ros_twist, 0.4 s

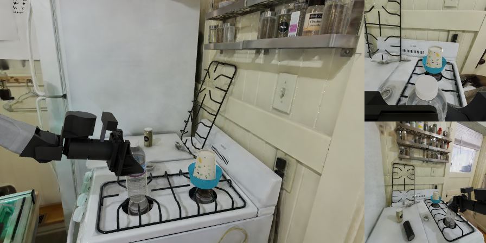R 397 -7 145, 97 -2 -25, -2 -100 1, 60. Camera 232 -559 482, 47 82 -32, 87 -48 5

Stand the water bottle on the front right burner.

twist: {linear: {x: -0.001, y: 0.000, z: 0.001}, angular: {x: 0.00, y: -0.01, z: 0.00}}
gripper: {position: 0.054}
